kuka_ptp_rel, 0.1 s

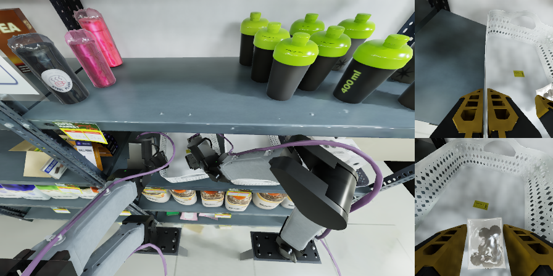R joints 51 101 50 9 17 13, 315 89 72, 68 38 -63, 50 -87 2, 54. L joints 1 54 23 -12 -2 -18, 279 240 91, 73 4 -69, 25 -94 21, 2. Camera -56 12 625, 65 5 -76, 5 -100 -2

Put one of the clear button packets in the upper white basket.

R: PTP_REL {A1 0.02, A2 1.25, A3 1.24, A4 -2.11, A5 -0.39, A6 0.64}
R: GRIP(49.1)
L: PTP_REL {A1 0.00, A2 0.00, A3 0.00, A4 0.08, A5 0.00, A6 0.00}
L: GRIP(0.0)
